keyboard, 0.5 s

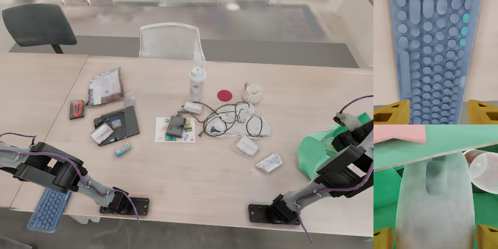R 597 693 341, 0 99 12, 94 -4 35, 61. L -569 781 241, 5 100 3, 100 -5 -7, 42. Camera 912, 0 85 53, 100 0 0

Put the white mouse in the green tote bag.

R> w1 x18
